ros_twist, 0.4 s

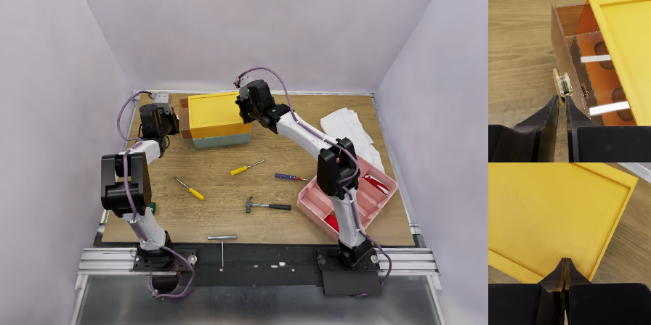R 511 51 164, 69 48 -54, 57 -82 0, 0. L 502 305 126, 90 -18 -39, -14 -98 13, 7. Camera -156 50 961, 49 -1 -87, 0 -100 1

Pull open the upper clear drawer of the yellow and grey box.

right_twist: {linear: {x: -0.001, y: 0.001, z: 0.000}, angular: {x: 0.00, y: 0.01, z: 0.01}}
right_gripper: {position: 0.000}
left_twist: {linear: {x: -0.029, y: 0.184, z: 0.000}, angular: {x: 0.03, y: -0.01, z: 0.05}}
left_gripper: {position: 0.000}
